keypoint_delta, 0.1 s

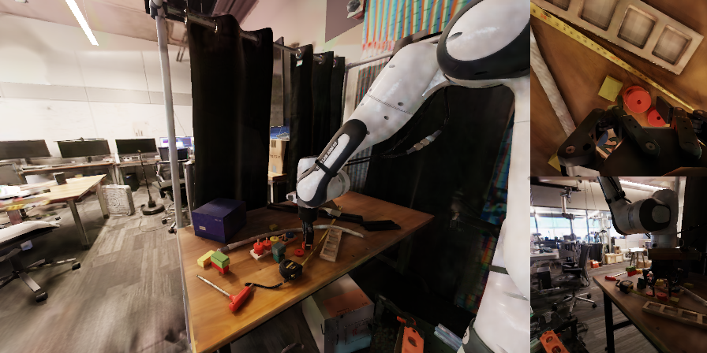R 151 432 619, 0 100 0, -10 0 -100, 50. Camera 457, -1 24 97, 100 3 0

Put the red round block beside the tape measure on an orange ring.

R500500500499501496500500505
